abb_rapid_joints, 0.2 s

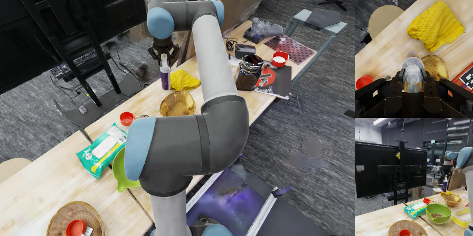R joints -232 -61 55 -84 -90 0, 537 -466 259, 0 1 -100, -78 -62 -1, 25. Camera 146 2 771, 29 -42 -86, -83 -56 0
MoveAbsJ [-231.8,-60.7,55.3,-84.4,-89.7,-0.4], vmax, fine, tool0;
g_MoveTo 25.2;

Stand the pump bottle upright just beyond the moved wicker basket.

MoveAbsJ [-228.3,-59.0,42.6,-73.4,-89.7,5.2], vmax, fine, tool0;
g_MoveTo 0.0;
